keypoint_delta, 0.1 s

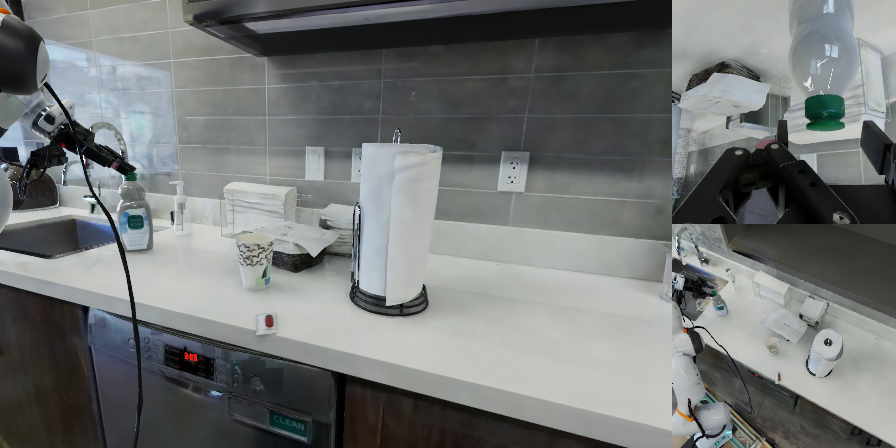R -579 77 934, 78 59 23, -28 0 96, 58. Camera 312, 1 22 97, 100 -3 0

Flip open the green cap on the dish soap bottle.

R500502500499500505501500496
